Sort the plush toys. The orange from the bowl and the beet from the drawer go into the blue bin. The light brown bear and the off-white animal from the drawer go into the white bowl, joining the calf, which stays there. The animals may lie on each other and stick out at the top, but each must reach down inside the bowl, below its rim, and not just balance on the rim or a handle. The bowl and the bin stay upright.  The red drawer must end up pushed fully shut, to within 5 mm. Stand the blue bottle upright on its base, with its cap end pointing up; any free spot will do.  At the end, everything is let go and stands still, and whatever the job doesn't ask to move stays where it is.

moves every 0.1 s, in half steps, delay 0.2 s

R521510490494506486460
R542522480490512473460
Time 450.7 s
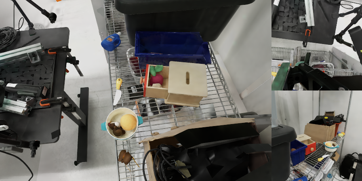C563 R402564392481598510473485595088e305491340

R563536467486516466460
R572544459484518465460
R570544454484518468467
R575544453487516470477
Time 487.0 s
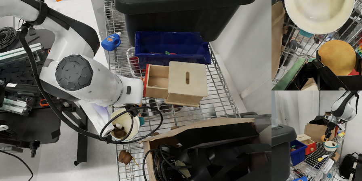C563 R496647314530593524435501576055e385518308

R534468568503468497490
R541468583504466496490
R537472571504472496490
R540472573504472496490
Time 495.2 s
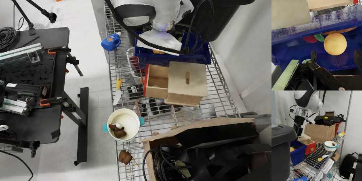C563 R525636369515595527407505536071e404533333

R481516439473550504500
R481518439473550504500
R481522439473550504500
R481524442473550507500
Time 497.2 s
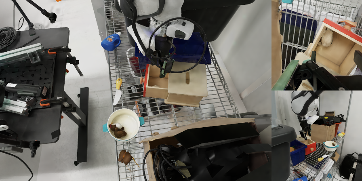C563 R519643341499597476465523591071e407538350

R507524499493502499500
R507524501
R504518504
R504510504
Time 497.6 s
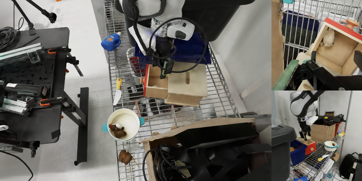C563 R520645340499596472466526591071e408540350

R504502504
R503496503
R501496501
hold
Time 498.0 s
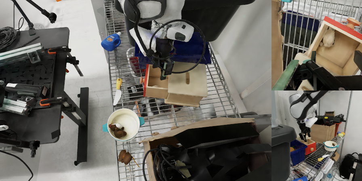C563 R521647340499596472466527590071e408542351

hold
R496500499
R496500499
R496500499
R496498499
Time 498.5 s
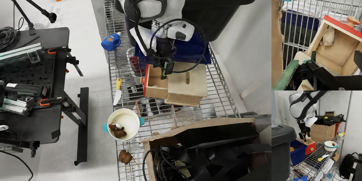C563 R521647340500596472467526591071e408542350

hold
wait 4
R497498500
R497498500
hold
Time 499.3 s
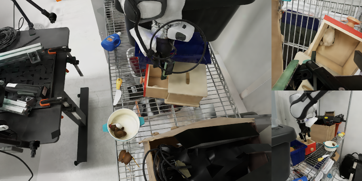C563 R521647340500596472467526591071e408542350

hold
hold
hold
hold
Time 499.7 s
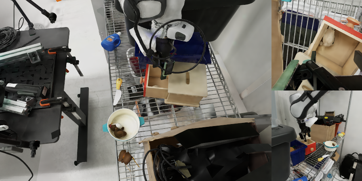C563 R521646340500596472467526591071e408541350

hold
R500500500500500500460
R500500500500500500460
R500500500500500500460
R500500500500500500465
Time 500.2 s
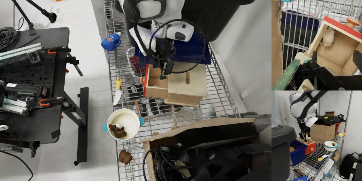C563 R521646340500596472467526591057e408541350

R500500500500500500475
R500500500500500500485
R500500500500500500495
hold
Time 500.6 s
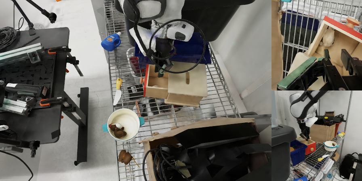C563 R521646340500596472467526591022e408541350

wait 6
R499524493497502503500
R497548489496502507500
R497568483493504510500
R498578479490504510500
R507568482492504509500
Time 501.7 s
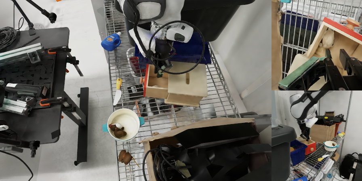C563 R519650340498596472466526591022e409543350

R513556484492504506500
R514544486493504504500
R514534489492504503500
R514530489493504501500
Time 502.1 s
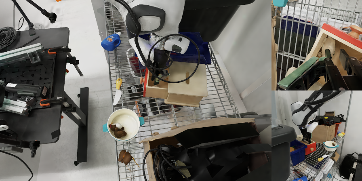C563 R518659337494595470466526590022e410549350

R513526490493504501500
R513524490496502501500
R511524491
R508528489
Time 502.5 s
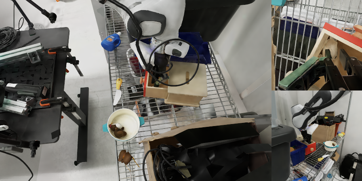C563 R518661336493595469466527590022e411553350

R508530489
R510526490
R510520493
R511516494
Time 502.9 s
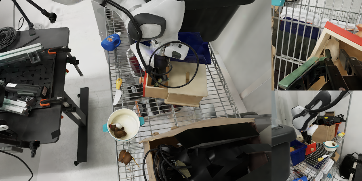C563 R517664335493595469466527590022e411554350

R513512496
R513512496
R513512496
R513508496
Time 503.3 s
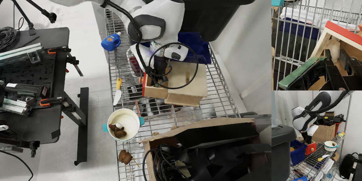C563 R517665335492595469466527590022e412555350

R514500497
R514494500
R511496500
R507496501
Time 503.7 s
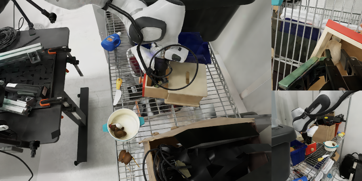C563 R518666335492594468467528590022e412558350

R504498501
R501498501
hold
hold
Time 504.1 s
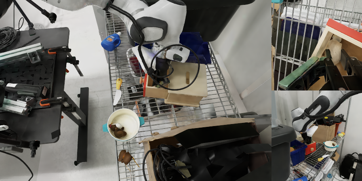C563 R519666334492594468467528590022e412559350

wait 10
R500498503500500500478
R500498503500500500478
R500498503500500500481
R499498501500500500485
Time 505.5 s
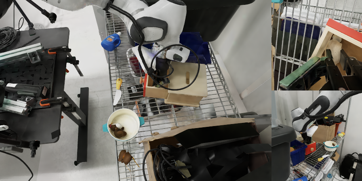C563 R519666335492594468467528590015e412559350

R500498500499502499485
R500498500499502499485
hold
hold
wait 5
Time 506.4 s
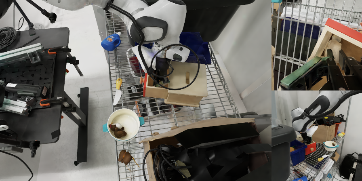C563 R519666335493594468468528590015e412559350

hold
hold
hold
hold
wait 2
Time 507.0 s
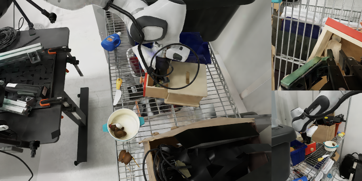C563 R519666335493594468468529590015e412559350

hold
hold
hold
hold
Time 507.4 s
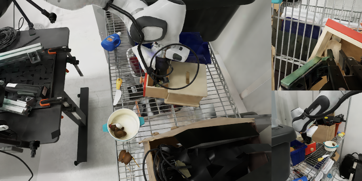C563 R519666335493594467468529590015e412558350

R500464503
R500428506
R500388506
R496358504
R483358497504504501490
R475368492508508500490
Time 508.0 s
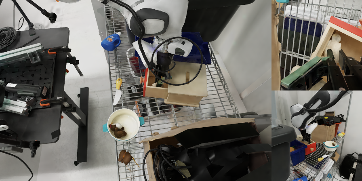C563 R521654335495594467469530590015e411551350

R452418469516514496490
R433460451523520491490
R428492445525522491490
R419510440525520491490
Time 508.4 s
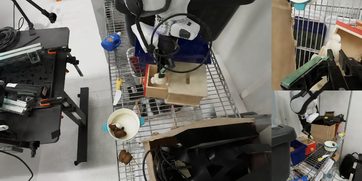C563 R519637332497595470474528592015e407537348

R419514442524520490490
R421514449523518489490
R422514451523518489490
R425512451521516487490
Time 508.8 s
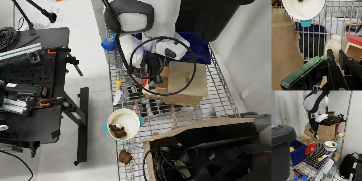C563 R509640320499598479485521597014e401526341

R429512452521516487490
R433516451523516486490
R436518451524516484490
R442520451525516483490
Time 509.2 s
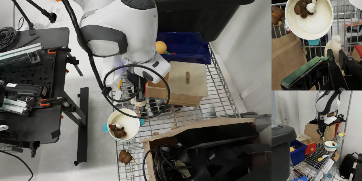C563 R498644310503599486496514599014e395518336

R456536459525516483490
R469548469524516481490
R489538486520510486490
R504542499513504490490
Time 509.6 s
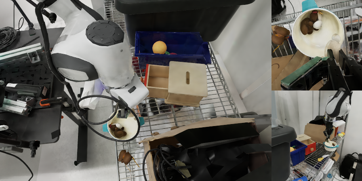C563 R488649301510599495508504600014e391515330

R517542506510498493490
R525546508507496493490
R528540506506496494490
R530538501506496494490
